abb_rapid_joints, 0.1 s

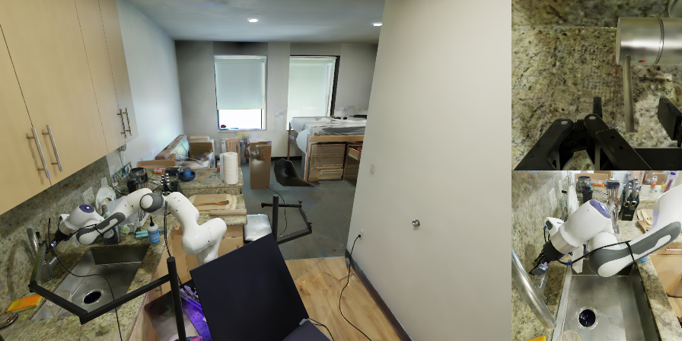R joints 11 61 43 -72 -49 165 6, 666 613 294, 41 60 -69, -83 56 -1, 58. Camera -927 480 1156, 70 -62 -34, -66 -75 0
MoveAbsJ [10.9,60.9,42.9,-72.4,-48.6,164.7,6.2], vmax, fine, tool0;
g_MoveTo 57.5;

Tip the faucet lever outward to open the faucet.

MoveAbsJ [10.7,60.7,42.8,-72.7,-48.5,164.9,6.5], vmax, fine, tool0;
g_MoveTo 57.2;
